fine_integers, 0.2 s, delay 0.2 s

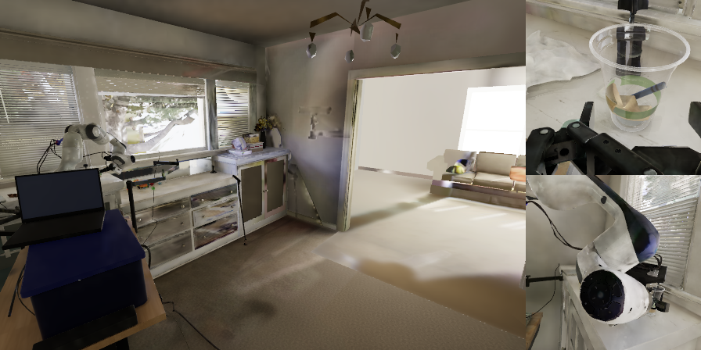R 581 -195 66, 66 66 -35, 71 -71 0, 88. Camera -2048 -81 601, 79 -56 -25, -58 -82 0
58078,-19459,6647,-21061,-8705,-14548,8801

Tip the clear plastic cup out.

61654,-15899,5502,-21287,-8625,-14468,8820
